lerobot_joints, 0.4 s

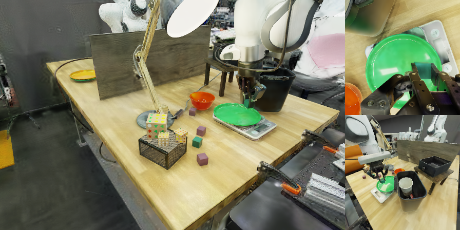R joints -1 4 -2 -155 -33 153 -43, 387 -44 104, -5 -25 -97, -93 35 -5, 26. Camera 35 587 423, 68 -54 -49, -61 -79 1
{"j1.pos": -0.7, "j2.pos": 4.2, "j3.pos": -2.2, "j4.pos": -154.6, "j5.pos": -32.8, "j6.pos": 153.2, "j7.pos": -43.2, "grip.pos": 29}

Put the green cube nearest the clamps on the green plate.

{"j1.pos": 0.9, "j2.pos": 12.1, "j3.pos": -0.3, "j4.pos": -147.7, "j5.pos": -29.1, "j6.pos": 151.2, "j7.pos": -42.1, "grip.pos": 0}
